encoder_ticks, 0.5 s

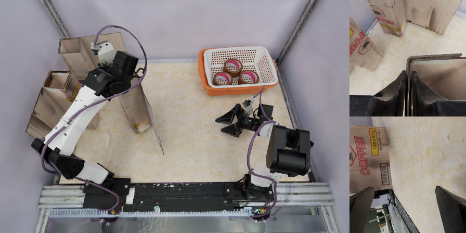R joints -11 88 32 2 -61 31, 283 -197 78, 43 81 -39, -7 -40 -91, 87. L joints -30 83 97 -64 -54 -42, 338 256 332, 73 51 -46, 56 -83 -2, 7. Camera -176 -26 961, 49 5 -87, 5 -100 -3
1927,3046,2415,2069,1350,2403,87,1704,2989,3157,1315,1434,1564,7

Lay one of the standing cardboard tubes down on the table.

1927,3046,2415,2069,1350,2403,87,1703,2993,3138,1367,1376,1565,0
